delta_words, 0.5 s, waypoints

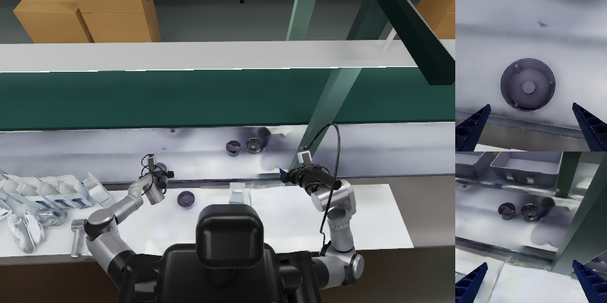R 286 976 550, -26 59 77, 95 2 30, 103. L -344 1249 659, -14 71 69, 98 0 20, 103. Camera 1321, 1 84 54, 100 -2 0

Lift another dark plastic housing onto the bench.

L left 12 down 50 away 40 ccw 1 open 1
